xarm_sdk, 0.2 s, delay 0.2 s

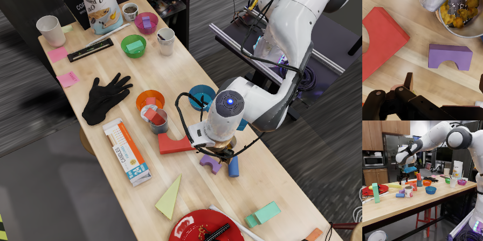R 655 205 103, 7 -2 -100, -23 97 -3, 88. Camera 934 366 976, -31 -33 -89, -74 68 0
arm.set_servo_cartesian([655.2, 204.6, 102.6, -178.3, 3.6, -166.7])
arm.set_gripper_position(849)

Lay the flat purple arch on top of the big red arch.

arm.set_servo_cartesian([651.2, 220.2, 79.2, -179.7, -0.2, -169.0])
arm.set_gripper_position(850)
